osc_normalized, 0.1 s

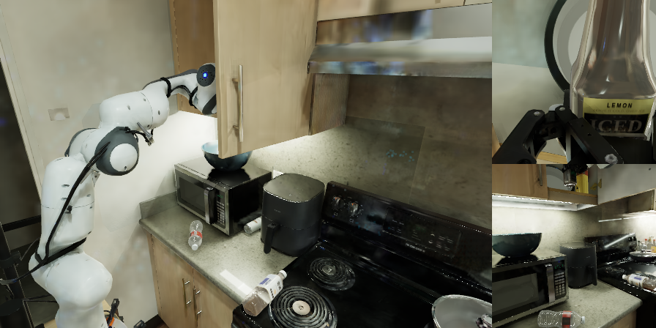R 805 48 755, 97 18 -15, 19 -98 1, 64. Camera -125 -718 852, 70 62 -35, 67 -75 0

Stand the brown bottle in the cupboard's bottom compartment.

[0.061, 0.011, -0.017, 0.000, 0.000, 0.000, 0.43]
